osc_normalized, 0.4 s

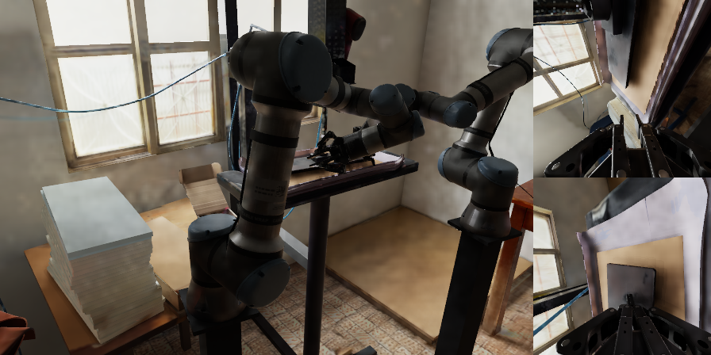R 318 -146 371, 63 1 -78, -78 0 -63, 0. L 196 98 417, 60 66 -45, -55 -6 -83, 22. Camera -769 673 824, 85 -37 -38, -40 -92 0

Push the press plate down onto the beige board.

[-0.004, 0.001, -0.007, 0.000, 0.000, 0.000, 1.00, 0.000, 0.000, 0.000, 0.000, 0.000, 0.000, 0.50]
